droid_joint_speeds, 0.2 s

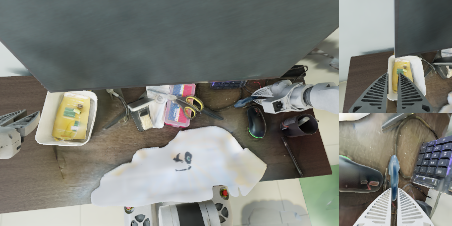R joints -23 -50 -57 -75 -25 -1 59, 658 -296 24, 37 12 -92, 87 30 38, 12. L joints -78 83 162 -100 -95 39 1, 588 438 205, 57 -12 -81, -19 -98 1, 25. Camera 398 158 772, 28 -14 -95, -11 -99 11

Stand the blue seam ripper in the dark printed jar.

[-0.04, -0.34, 0.10, -0.69, -0.03, -0.19, 0.22, 0.94, 0.00, 0.00, 0.00, 0.00, 0.00, 0.00, 0.00, 0.78]
